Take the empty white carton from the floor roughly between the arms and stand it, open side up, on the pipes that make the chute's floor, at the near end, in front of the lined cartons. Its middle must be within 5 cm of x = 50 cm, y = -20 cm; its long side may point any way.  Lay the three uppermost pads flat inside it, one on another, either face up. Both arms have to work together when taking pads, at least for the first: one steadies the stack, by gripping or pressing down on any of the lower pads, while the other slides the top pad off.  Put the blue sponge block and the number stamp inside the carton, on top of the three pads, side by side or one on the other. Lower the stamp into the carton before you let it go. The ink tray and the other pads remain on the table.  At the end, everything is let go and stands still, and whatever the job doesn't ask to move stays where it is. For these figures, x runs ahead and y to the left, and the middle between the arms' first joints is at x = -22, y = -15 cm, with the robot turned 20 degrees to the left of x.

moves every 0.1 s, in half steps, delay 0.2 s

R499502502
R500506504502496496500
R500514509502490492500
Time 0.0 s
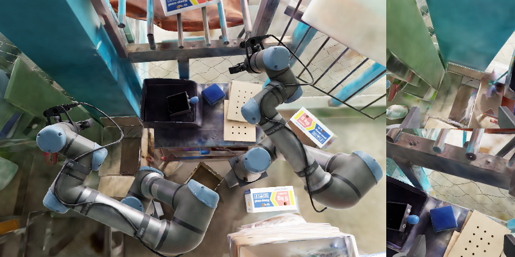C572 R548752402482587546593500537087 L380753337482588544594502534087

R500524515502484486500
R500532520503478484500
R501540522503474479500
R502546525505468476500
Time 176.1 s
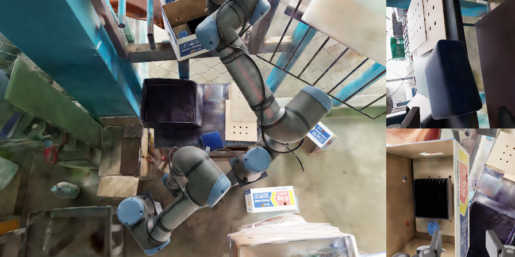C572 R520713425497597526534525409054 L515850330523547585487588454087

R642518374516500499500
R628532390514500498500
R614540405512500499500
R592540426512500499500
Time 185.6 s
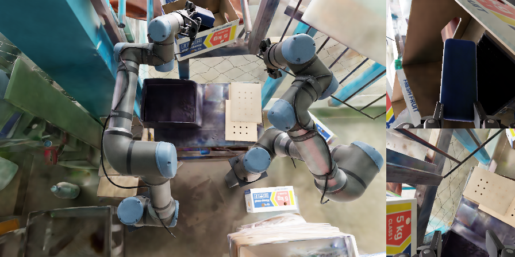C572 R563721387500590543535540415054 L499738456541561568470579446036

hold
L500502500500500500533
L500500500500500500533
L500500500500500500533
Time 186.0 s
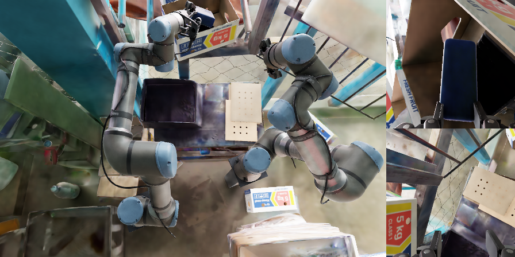C572 R563721387500590543535540415054 L499739456541561568470579446036

L500500500500500500528
L500500500500500500515
hold
hold
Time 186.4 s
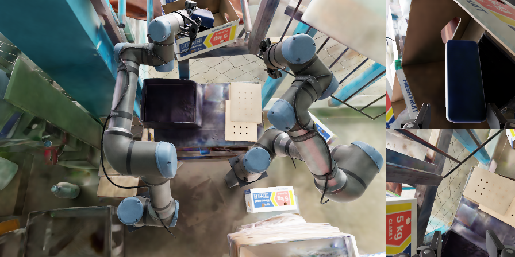C572 R563721387500590543535540415054 L499739456541561568470579446068

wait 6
L492488488
L487478476
L481460460
L482448454
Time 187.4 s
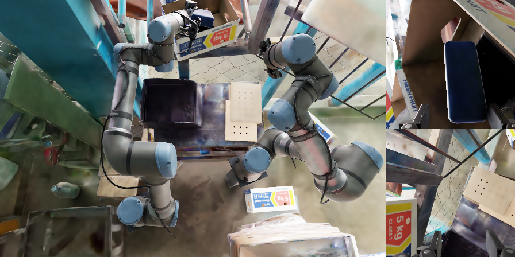C572 R563721387500590543535540415054 L498738455541561568470579446069

L487428448
L492416446
L499406445
L500402443
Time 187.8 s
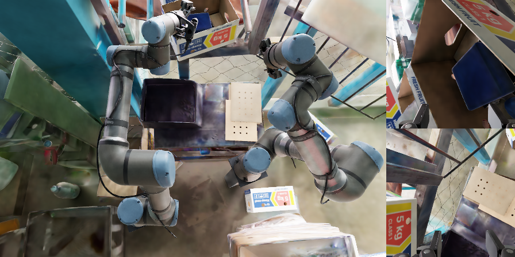C572 R563721387500590543535540415054 L495728447541562567470579446069

L501412450
L501424454
L501456474
L501478487
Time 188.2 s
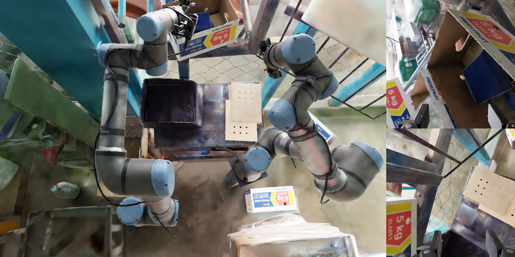C572 R563721387500590543535540415054 L495712437541562567470579446069

L503496499
hold
hold
hold
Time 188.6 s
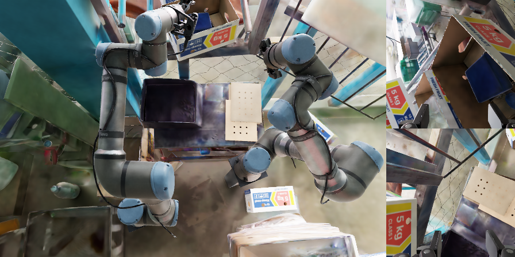C572 R563721387500590543535540415054 L495708435541561568470579446069

hold
hold
hold
hold
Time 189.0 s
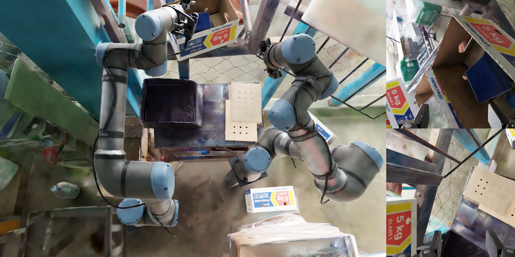C572 R563721387500590543535540415054 L495708435541561568470579446069

hold
hold
hold
hold
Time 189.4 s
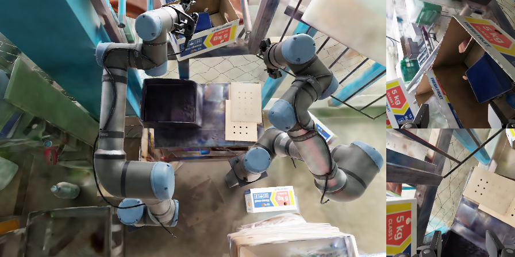C572 R563721387500590543535540415054 L495708435541561568470579446069

hold
hold
hold
hold
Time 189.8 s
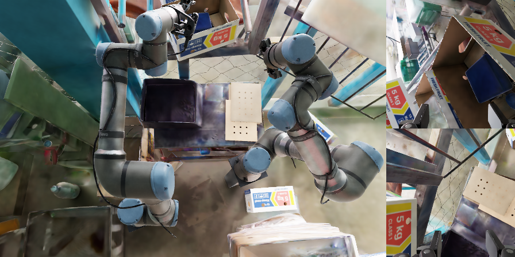C572 R563721387500590543535540415054 L495708435541561568470579446069

done
